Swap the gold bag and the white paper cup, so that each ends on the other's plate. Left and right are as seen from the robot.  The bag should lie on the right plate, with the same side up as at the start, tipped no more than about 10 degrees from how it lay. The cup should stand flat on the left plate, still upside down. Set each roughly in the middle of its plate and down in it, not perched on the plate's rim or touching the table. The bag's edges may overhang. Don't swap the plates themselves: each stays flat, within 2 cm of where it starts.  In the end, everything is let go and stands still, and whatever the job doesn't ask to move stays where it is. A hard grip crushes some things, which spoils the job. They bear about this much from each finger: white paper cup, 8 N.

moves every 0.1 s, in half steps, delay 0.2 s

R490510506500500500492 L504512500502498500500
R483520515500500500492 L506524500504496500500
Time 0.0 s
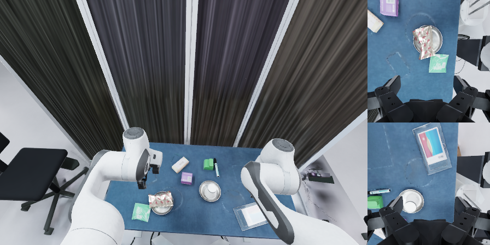C546 R588703341498600500492500400085e583618223 L465702350501600498496498400085e457617233

R465540528500500500495 L514548497506492500500
R448558540 L522570493506490502500
R442568543 L526580489506490502500
R436576545 L532588489506490500500
R436578547498502500500 L534592488506490500500
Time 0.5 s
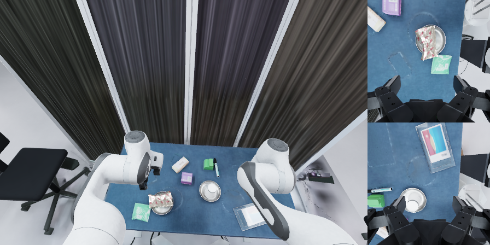C546 R584707345498600501493501400077e583616228 L466708351500600502498502400085e458617233

R434580549 L534596490506488498500
R448564536 L528578491504490498500
R448562538 L528580491504490498500
R446562543 L528582493504490500500
R438566549498502500500 L530590493504488500500
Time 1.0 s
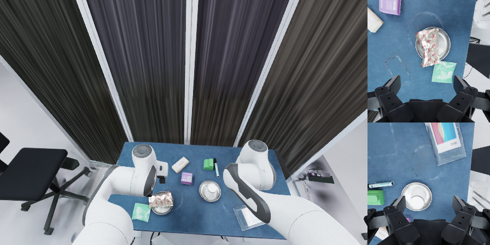C546 R574719352499600501493501400077e583612241 L470722350500600506502506400085e458616236

R446556543 L526576491502490500500
R444562543 L526580491502490500500
R444566547 L524584495504490498500
R440572551 L524594497504488498500
R450562542 L520582493502490498500
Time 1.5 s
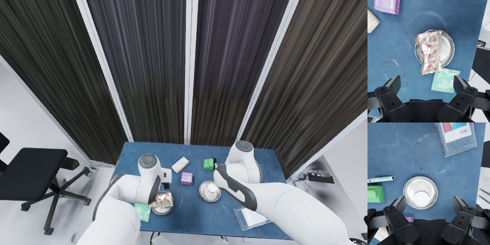C546 R566728359500600501493501400077e582610255 L474734350499599510506510401085e460613243

R456568536 L516580495500490500500
R463568532 L514574497502492500500
R469566527 L512570499502492500500
R473562525 L506566498502492500500
R477554521 L502558498500492500500
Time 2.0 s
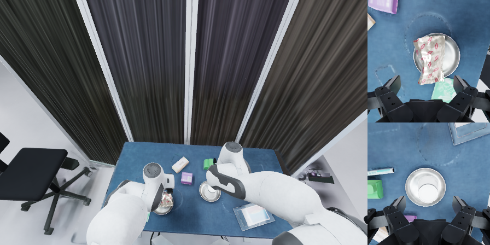C546 R559739364498600500492500400077e580610268 L477746350499599514509514401085e462611255

R483542519 L498546498500494500500
R487536515 L498540498500494500500
R490530510500500496500 L498534498
R492530508 L498530498500494502500
R492528506 L496530496500494502500
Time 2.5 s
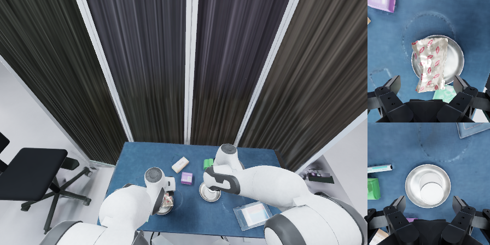C546 R557746366499600499492499400077e580611277 L477753351499599515512515402085e464609265

R492530506 L496528496
R492530506 L498528496500494502500
R492524506 L498524496
R492518506 L500520496
R494512506 L500516496
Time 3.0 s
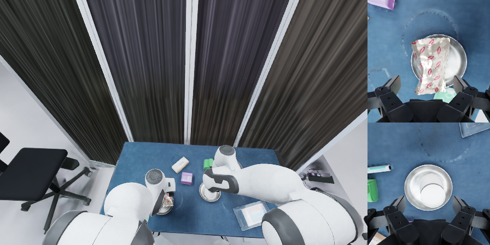C546 R556749367499600499492499400077e580612280 L477756351498599515513515402085e465609269

R494510506 L500512496
R494508504 L498510496
R496506502 L498510496
R498504500 L500508496
L500508496
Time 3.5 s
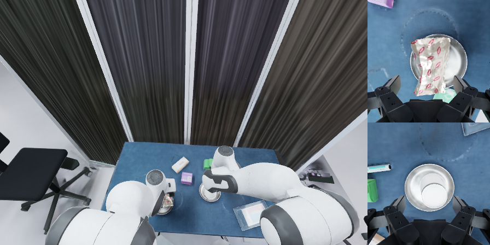C546 R555751367500600499492500400077e579612282 L477757351498599515514515402085e465610271

L500504498
hold
hold
hold
hold
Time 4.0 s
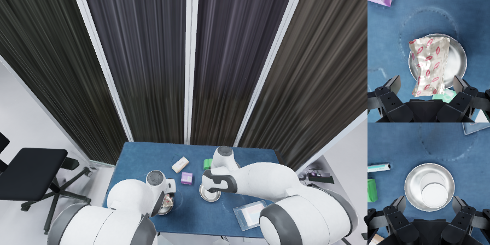C546 R555751367500600499492499400077e579613282 L477758351498599515515515402085e466610273

R500508494 L498510502
R497520488 L498522504
R495534482 L498542504
R493546476 L498558504500502498500
R493550478 L500564506
R495548484 L503566512e426530638
R498534490 L505550518498498494500e431528611
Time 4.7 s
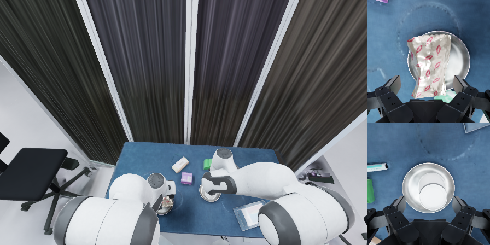C546 R554756366500600500492500400077e579613285 L476763350496599516513517402085e464611281

R500530494 L503548522e437532607
R500528496 L497550522e445534601
R502520496 L493542522
R502522496500500500482 L493538522
R504522496500500500482 L495532522
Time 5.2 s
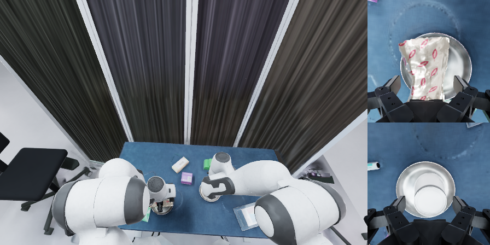C546 R554761365500600500492500400077e579615289 L477770350499599516513516402085e457614294

R504518498500500500486 L497522520
R506518498 L495518520
R506518498 L493518518
R506518498 L491514518500500506500
R504520498 L491510516500498506500
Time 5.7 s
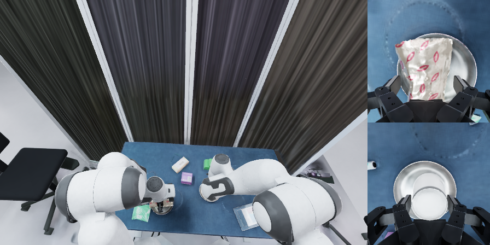C546 R554764365500600500492500400058e578616292 L478773351501599515514515402085e453617302

R504520498 L489508517500498508500
R504518498 L489506517500500508500
R504518498 L489506515500500508500
R504518498 L489506515500500508500
R504518498 L491504512
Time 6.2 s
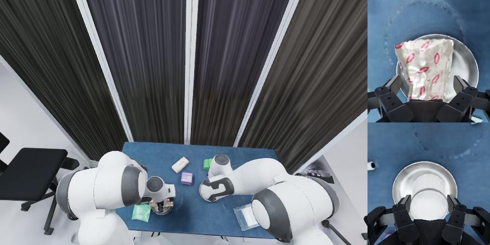C546 R554765365500600500492500400059e578617293 L477774352500599515514515402085e453618303

R504518498 L494504508
R504516498 L496502504
R504516496
R504516496
R504516496
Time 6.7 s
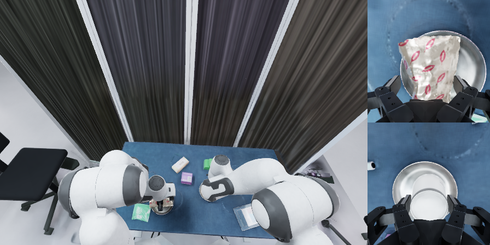C546 R554765365500600500492500400059e578617293 L476775353498599515514515402085e453618304

R504516496
R504516496
R504516496
R504516496
R504516496
R504516496 L500500498500502500472
R504516496 L500500498500500500472
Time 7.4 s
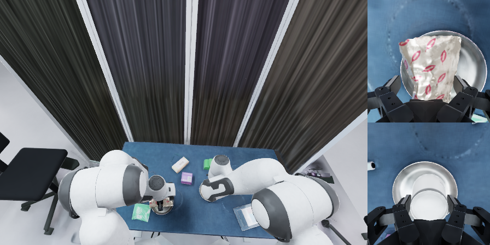C546 R554765365500600500492500400059e578617293 L476775354498599515514515402085e453618304

R504516496 L500500498500500500475
R504516496 L500500498500500500485
R504516496 L500500498500500500495
R504516496
R504516496
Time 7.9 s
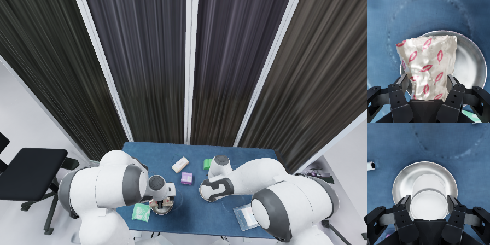C546 R554765365500600500492500400059e578617293 L476775354498599515514515402060e454618303

R504516496
R504516496
R504516496
R504516496
R504516496
R504508496 L500490498
R504498496 L500480498
R504476496 L500454498
R504454496 L500430498
R504418496 L496392498
R504384494 L490362496506502502500e583444264
R504380492 L486358493508502504500e571452256
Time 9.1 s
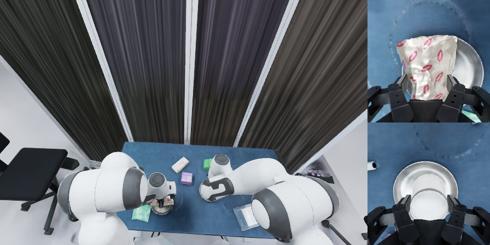C546 R554764366500600500492500400059e578616290 L478772354499599512515512402060e457615297

R501388488 L489356488508504502500e551462255
R503422482 L497374484508504500500e532474286
R503454478 L505396482508504496500e514484325
R501476478 L507426484508504496500
R501488478 L501458488508504498500
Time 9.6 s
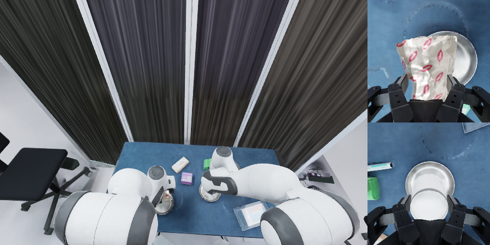C546 R554748367501600502491502400059e579612280 L476757355497599512515513402060e465610278

R501490478 L496480492
R501488478 L498488496
R501488482 L500490500
R501488488 L500490502
R504490492 L500490502
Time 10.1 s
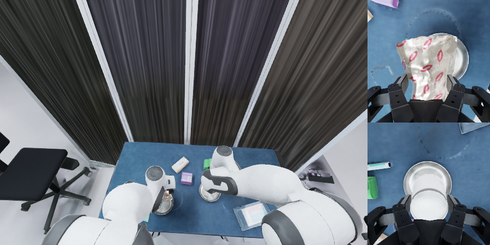C546 R554748366500600499492499400059e579612278 L476753353498599514514515402060e465609266

R504494496 L500494500
R504498500
R504502502
R502502502
R500504502
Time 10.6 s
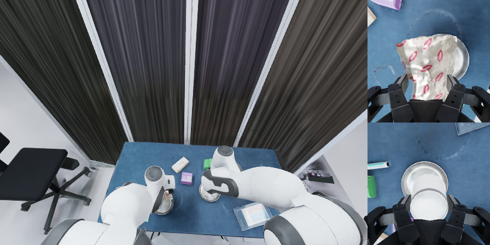C546 R554746364500600500492500400059e579611276 L476751353498599516514516402060e465609265

R498502502
R498502502
R498502502
R498502504
R498502504
R498502504
R486502501 L488500503
R474502497 L476498501
R446502493 L446496502
R421502488 L422492502
R421500488 L422492500
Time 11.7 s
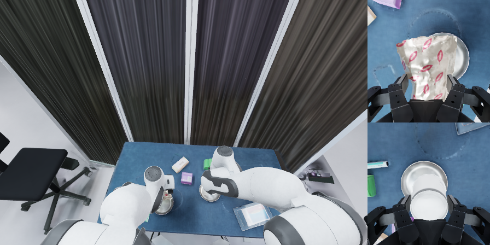C546 R552746364500600500494500400059e579611276 L474751353498599516514516402060e464609264

R411500488 L416488498
R407502488 L414486496
R399502487 L408486496
R420504492 L426488497
R417504490 L424488496
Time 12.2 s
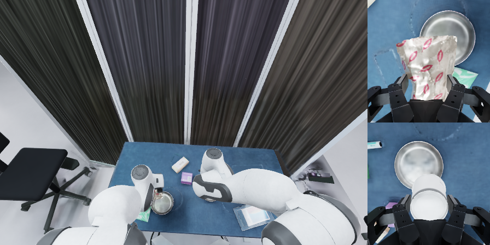C546 R537746360500600500494500400059e576611276 L460750354499599515515515402060e462609263

R417504490 L420488496
R407502488 L410486496
R424504492 L424488498
R420504492 L420486502
R418504492 L418484504
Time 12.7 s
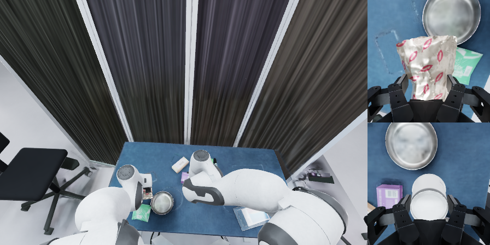C546 R522745357499600500494500400059e574612278 L446749353499599516515516402060e459610262

R407504490 L406482506
R426504493 L420486506
R422506492 L420486506
R418506494 L418488506
R408506492 L408490506496502504500
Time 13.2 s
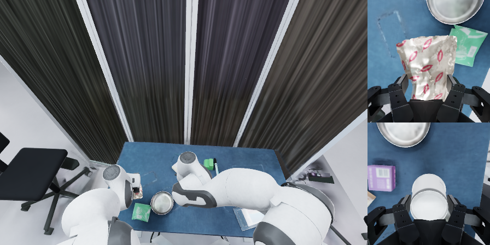C546 R509745354498600500494499400059e571613281 L434747353499599517515517403060e458610261

R424506494 L422494506496502504500
R420510492 L432498505494502504500
R418516492 L446500504494502504500
R406518492502504496500 L448500504494502504500
R424518496 L456500504494502504500
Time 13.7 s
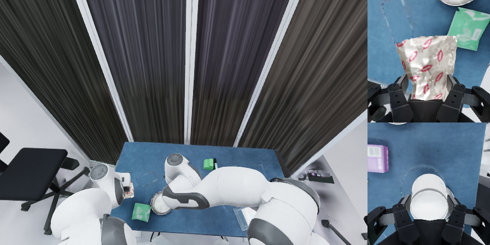C546 R495745351498600499493499400059e567615285 L423745353500598517516517403060e456610261

R434536497 L464502504496502504500
R450550500 L474502503496502504500
R458558504 L478504503496502504500
R462558506 L480504503496502504500
R464552510 L480502503496502504500
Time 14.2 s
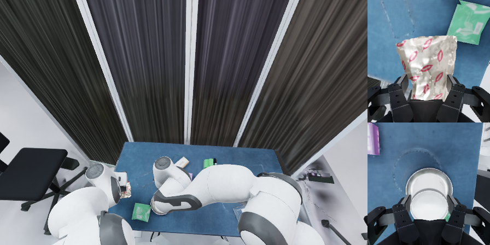C546 R484749348500600499493499400059e562619291 L420745353500599517515517403060e455610262

R468540511 L482502503496502504500
R475534513 L486502503
R481530513 L494502500
R485530513506502500500
R487530513506502500500
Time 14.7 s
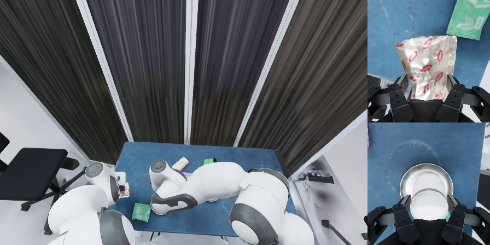C546 R481755347500600498493498400059e559622296 L417745354498599516514516402060e455610264

R487532513506502500500
R487532513506502500500
R486526511506502502500
R486520511506504502500
R486514511506504502500
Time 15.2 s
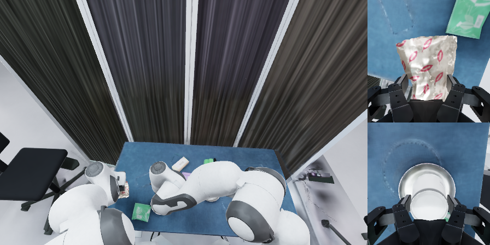C546 R481759347501600498493498400059e558624297 L417746354498599515514515402060e455610265

R486510511506502500500
R488510511
R488510511
R488510509
R492508506
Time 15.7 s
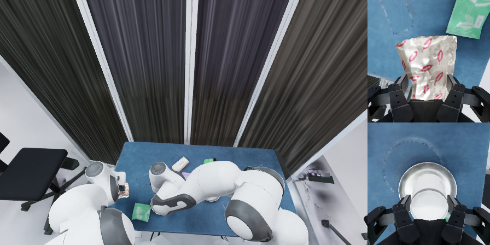C546 R480760348500600499493499400059e557624298 L418746354498599515514515402060e455610265

R496506504
hold
hold
hold
hold
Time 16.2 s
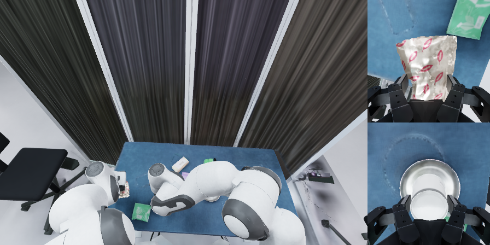C546 R479761349500600500492500400059e556625299 L418745354498599515514515402060e455610264

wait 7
R500504498
R498510498
R498516498
R496524498
R496526498
R498526500
R498522502
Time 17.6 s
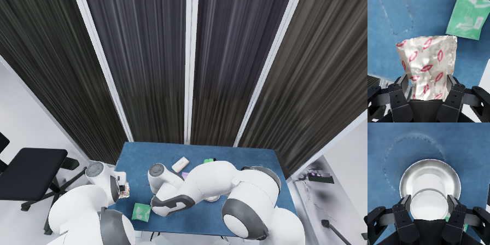C546 R479762349501600500493500400059e556626300 L418745354498599515514515402060e455610264

R498516502
R498512502
R496508502
R496508502500502500526
R496506504500502500526
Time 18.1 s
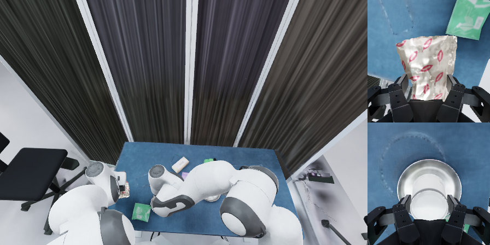C546 R479764348501600500493500400059e555627301 L418745354498599515514515402060e455610264

R496506504500502500522
R496506504500500500513
R498504502
hold
hold
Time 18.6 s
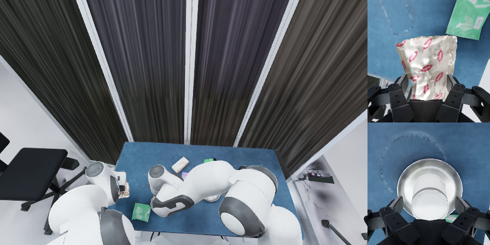C546 R479765349501600500492500400084e555627301 L418745354498599515514515402060e455610264

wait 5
R500490500
R500480500
R500454500
R502430498
R506396494
